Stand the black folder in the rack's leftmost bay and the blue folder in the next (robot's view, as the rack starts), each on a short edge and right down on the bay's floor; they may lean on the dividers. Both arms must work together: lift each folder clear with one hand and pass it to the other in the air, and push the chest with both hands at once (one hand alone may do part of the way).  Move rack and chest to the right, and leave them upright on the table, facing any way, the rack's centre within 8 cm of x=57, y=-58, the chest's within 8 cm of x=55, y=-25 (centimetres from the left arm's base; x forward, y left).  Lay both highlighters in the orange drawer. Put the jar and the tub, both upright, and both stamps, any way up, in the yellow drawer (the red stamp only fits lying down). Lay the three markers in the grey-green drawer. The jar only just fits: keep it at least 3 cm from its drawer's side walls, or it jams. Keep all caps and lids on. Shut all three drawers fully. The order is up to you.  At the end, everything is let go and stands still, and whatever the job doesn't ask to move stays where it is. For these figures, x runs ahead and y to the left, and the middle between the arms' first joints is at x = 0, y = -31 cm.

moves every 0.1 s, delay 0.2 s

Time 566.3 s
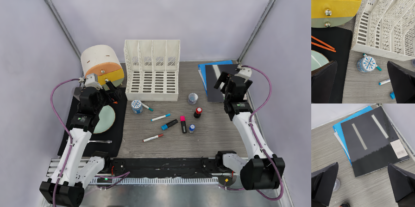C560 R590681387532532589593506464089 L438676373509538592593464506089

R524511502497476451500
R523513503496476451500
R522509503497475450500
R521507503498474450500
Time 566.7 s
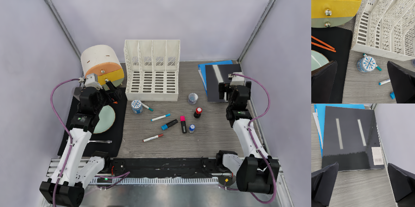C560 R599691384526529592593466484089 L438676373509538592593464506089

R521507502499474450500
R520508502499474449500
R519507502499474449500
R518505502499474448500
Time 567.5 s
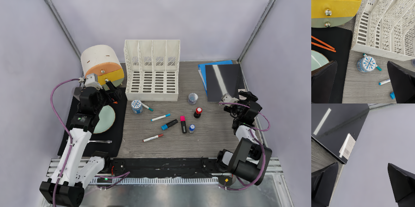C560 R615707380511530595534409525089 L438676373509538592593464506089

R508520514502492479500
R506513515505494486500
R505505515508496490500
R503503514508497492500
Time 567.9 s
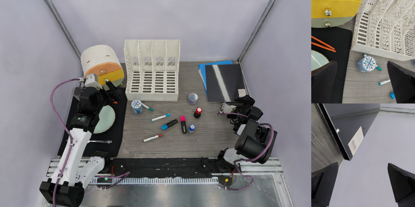C560 R620720381508536593509407535089 L438676373509538592593464506089

R502505512507497494500
R501507510506498496500
R500509506503498498500
R498512503501498499500
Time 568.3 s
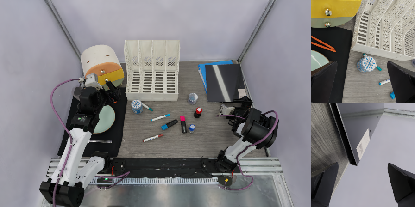C560 R622727383508534594505406534089 L438676373509538592593464506089

R498507502
R497507501
R497507500
R497507500498499502500
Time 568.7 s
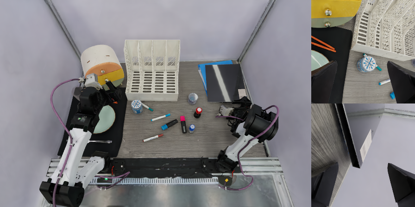C560 R622729384509531595503405531088 L438676373509538592593464506089

R497508499498499502500
R497507500498499502500
R497507499498499502500
R497507499497499502500
R497507499497499502500
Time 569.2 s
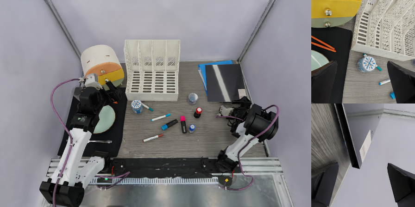C560 R622728384508531595502405531088 L438676373509538592593464506089

R498507499497499502500
R498507499497499502500
R498507499497499502500
R498506499
R499505499
R499504499
R499504499
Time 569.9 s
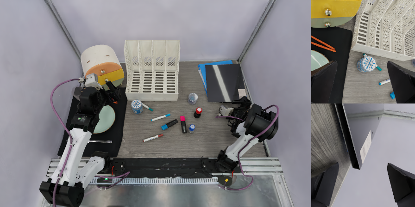C560 R622729385508531595502405531087 L438676373509538592593464506089

R500504499
R500504499
R499504499
R500504499
R500504498
R500504499
R500504498
R501507501496503502500
R503509503494505504500
R504506510494504503500
R504504515495504503500
R503501520497503502500
R501499523499502501500
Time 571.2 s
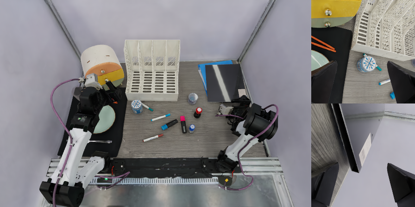C560 R622729387507533594502405533087 L438676373509538592593464506089

R502498522501502501500
R504497520502502500500
R505497512502502500500
R505497506501503500500
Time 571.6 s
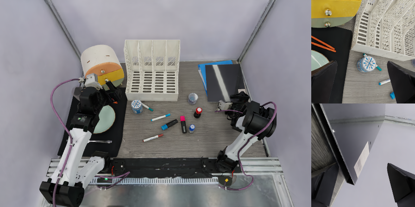C560 R621729394505534594502406534087 L438676373509538592593464506089

R504497502501503500500
R504497502501503501500
R504497502501503500500
R504497502501503501500
R504498502501503501500
R503497502
R502498501
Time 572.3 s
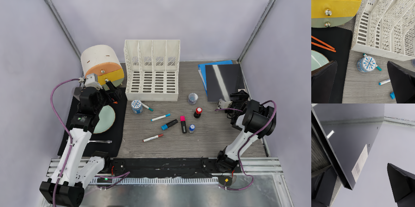C560 R622729396505534594503406534087 L438676373509538592593464506089

R502498501
R501498501
R501498500
R501498500
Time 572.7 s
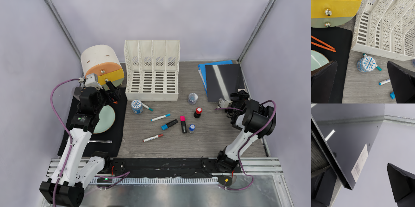C560 R622729396506534594504406534087 L438676373509538592593464506089

R501498500
R501498500
R501498500
R500498500
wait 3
R501498500501500499460
R500498500501500499460
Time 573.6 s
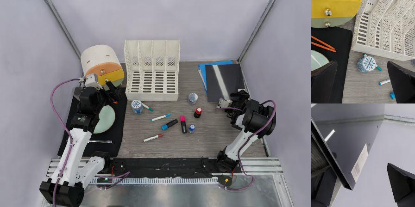C560 R622729396507534594504406534087 L438676373509538592593464506089

R500497500501500499460
R500491502503499498460
R500489502503499498460
R500489502503499498469
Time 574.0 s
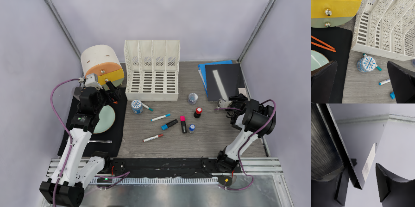C560 R622731396507536593506407536038 L438676373509538592593464506089

R500494501502499499477
R500494501501499499478
R499495501501499499478
R498477501507499501490
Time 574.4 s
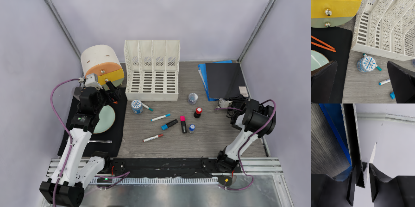C560 R623730396507535594505406534023 L438676373509538592593464506089

R498461500511498504490
R498448501514498505490
R498443502514498506480
R497448500512496507483
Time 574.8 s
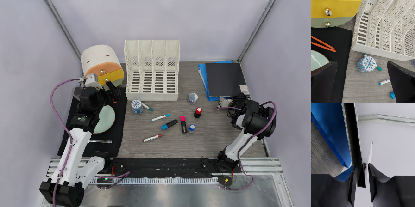C560 R622722397506528596503404528019 L438676373509538592593464506089

R494448500511493506484
R489437501512485506484 L508492489497504489500
R485426502512478506490 L515485477495507478500
R488416503511470507490 L518473469495509469500
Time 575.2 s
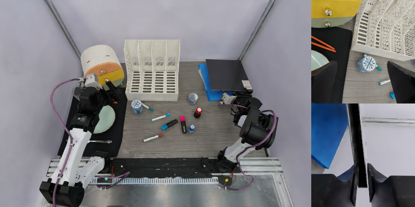C560 R620709396501519598508402519016 L438676373509538592593463506089

R489411503509464508490 L519460466497509465500
R484404501508458506490 L520452465499510463500
R475401499507453505490 L521452464498511462500
R460397491508453499490 L521451464499512462500
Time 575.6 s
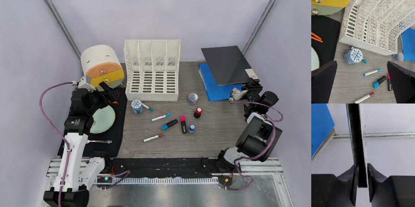C560 R620685397478507597510401510016 L439670367521538590581442506089

R451397484509455494490 L521447464500513462500
R449438487503466499490 L520445465502514463500
R452473493496476505490 L519445465503515464500
R445495496493483507490 L518452465501515464500
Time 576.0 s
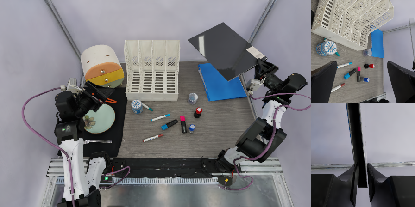C560 R611650396440497580502400498016 L440657359535528590556418504089

R435496495494485506490 L517456464500515465500
R428490490497487503490 L516458465500514468500
R427485487499489501490 L515460466500513471500
R430483488500492501490 L512470474499511477500
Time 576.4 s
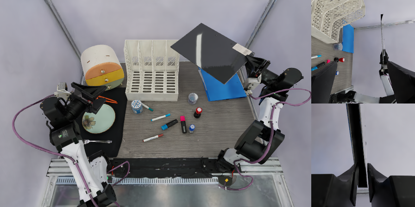C560 R592645394424497565505400501016 L440645352545513588525403501089

R434486492500494501490 L508480481498507481500
R438494499497496502490 L506489489498506488500
R439500504495497502490 L504495493498504492500
R439503508494497502490 L505496495499504496500
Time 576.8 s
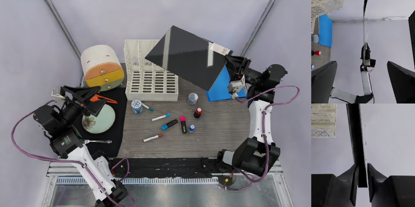C560 R565637386413497550502400497016 L442635345550501586504400499089

R438502509495497502490 L503498496500503498500
R436492505498496501490 L502500497
R434485501501495501490 L502501498
R442484498502494501490 L502501498
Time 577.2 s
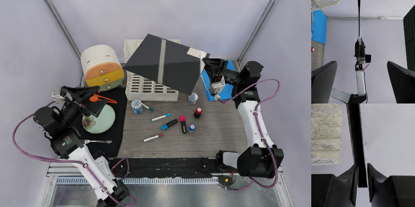C560 R542639384407498538504400504016 L442634344552500585499400500089

R451489496502494501490
R473494502
R489495509
R499493512502504500490
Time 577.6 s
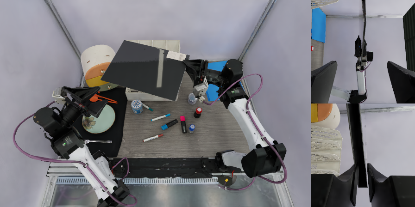C560 R522636379403497525504400504016 L443634343553499585499400500089

R501493513502505500490
R502492512502504500490
R501492512502504501490
R501493510502503501490
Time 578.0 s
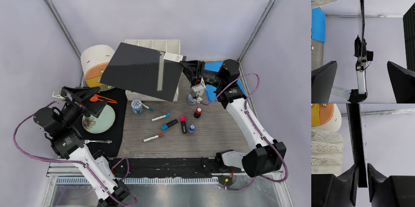C560 R520637379403498525504400505016 L443634343554499584498400500089

R501496506502502501490
R501496503
R500495500
R500495499
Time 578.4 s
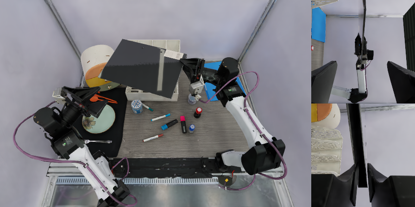C560 R520636382404498528504400505016 L443634343554499584498400500089

R500496499
R500498499
hold
hold
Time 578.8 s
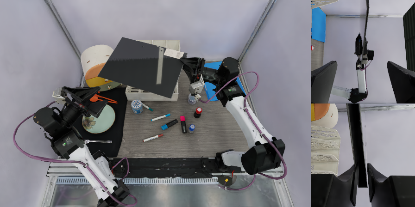C560 R520635382404496528505400503016 L443634343554499584498400500089

hold
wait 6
L496498517498496503500
L493496534497491507500
L502489552496494505500
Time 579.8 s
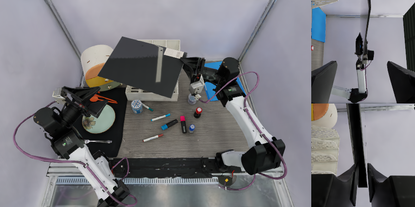C560 R520635382404496528505400502016 L443634343553499585499400500089

L508486565496496503500
L515490561498496503500
L517490553503494504500
L519492537505496504500
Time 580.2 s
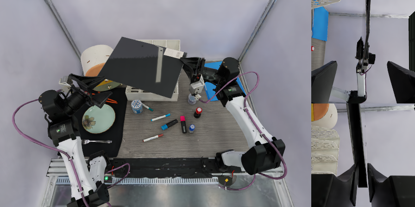C560 R520635381404496527505400502016 L447633356557507582501400508089

L521491523506499503500
L512487513506499502460
L505486509506498502460
L499483505507498501460
